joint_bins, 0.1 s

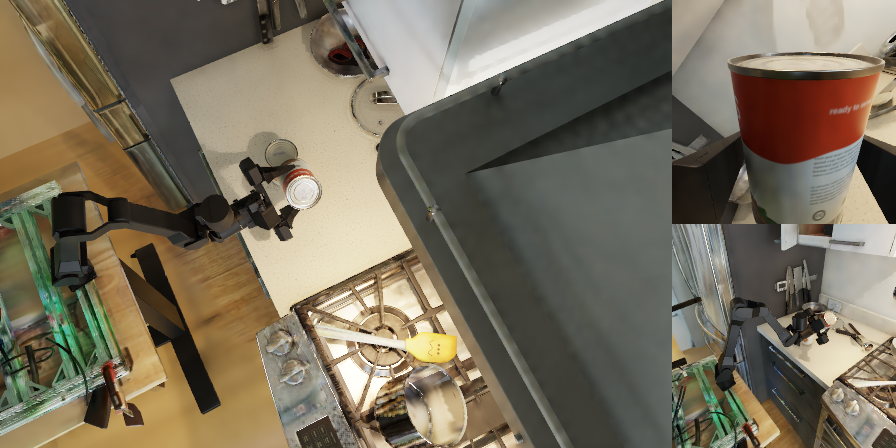R joints -25 111 52 60 -21 45, 500 -166 195, 100 -7 1, -4 -71 -70, 70. Camera 289 -611 1466, 17 24 -95, 82 -57 0

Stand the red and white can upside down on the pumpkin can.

128 128 128 128 128 170 89
